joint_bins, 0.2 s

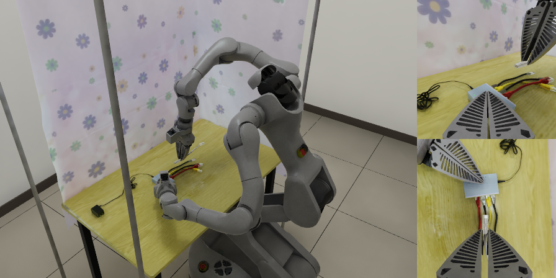R joints 61 1 -115 -95 127 -63 -24, 399 72 99, 17 -2 -99, 97 -20 17, 10. L joints 91 26 -19 -117 -17 6 -44, 417 198 38, 69 -63 -36, -67 -74 0, 0. Camera -584 1223 1241, 48 -67 -56, -82 -58 0

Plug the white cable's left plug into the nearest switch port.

122 127 142 124 127 117 118 0 128 128 128 128 128 128 128 0
